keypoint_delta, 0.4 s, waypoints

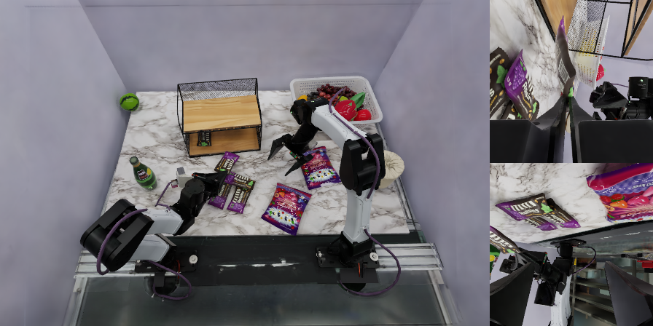R 126 831 481, -42 86 -29, 68 8 -72, 79. L -79 859 460, 29 30 91, 9 -96 28, 4. Camera 954, 0 86 51, 100 0 0

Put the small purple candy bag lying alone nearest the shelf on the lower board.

R481490455485488474541536571 L507508613406487512412479516
